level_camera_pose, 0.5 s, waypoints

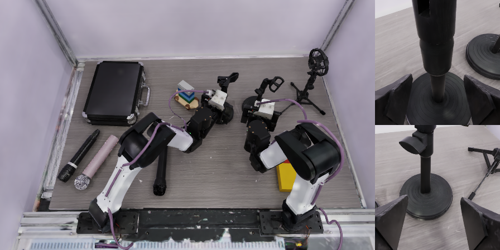R 253 863 547, 31 7 95, 95 -4 -31, 70. L 114 890 602, 52 9 85, 85 2 -52, 70. Camera 964, -2 87 49, 100 3 0
R563716387531507595595496469070 L529723401552509585585502448070

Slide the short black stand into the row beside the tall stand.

R563715387531507595595498469070 L513715382551508586586502449070
